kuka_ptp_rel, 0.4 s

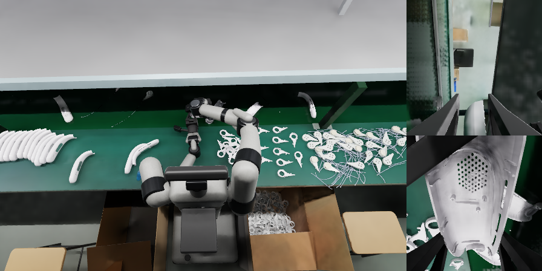R joints -65 9 -75 -75 -18 65 -71, 518 -41 118, 13 -23 -96, 99 -5 14, 50. L joints 17 5 -30 -104 86 -33 -10, 531 60 105, 99 10 9, -10 5 99, 29. Camera -189 -28 1194, 46 1 -89, -1 -100 -2

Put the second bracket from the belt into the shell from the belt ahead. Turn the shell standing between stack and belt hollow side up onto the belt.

R: PTP_REL {A1 0.00, A2 0.00, A3 0.00, A4 0.00, A5 0.00, A6 0.00, A7 0.06}
R: GRIP(9.2)
L: PTP_REL {A1 3.08, A2 2.54, A3 -1.43, A4 -4.04, A5 -0.95, A6 -0.94, A7 0.19}
L: GRIP(30.1)
